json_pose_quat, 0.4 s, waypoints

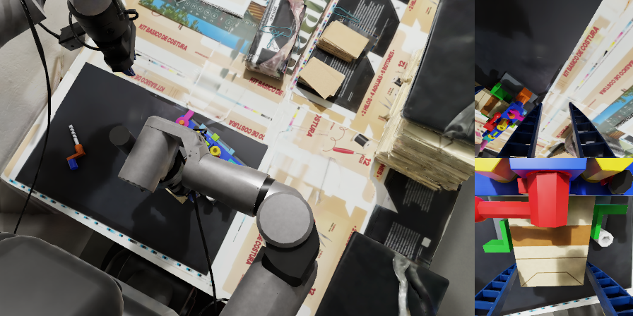R 285 30 74, 0 0 -100, -25 -97 0, 94. L 477 223 188, -3 -8 -100, 87 49 -7, 38. Camera 229 -168 971, 19 10 -98, 44 -90 0
{"right": {"position": [0.285, 0.030, 0.074], "rotation": [0.001, 0.992, -0.127, 0.001], "gripper": 0.094}, "left": {"position": [0.477, 0.223, 0.188], "rotation": [0.006, 0.501, 0.864, -0.043], "gripper": 0.038}}

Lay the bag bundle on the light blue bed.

{"right": {"position": [0.295, 0.028, 0.074], "rotation": [0.000, 0.992, -0.130, 0.000], "gripper": 0.080}}
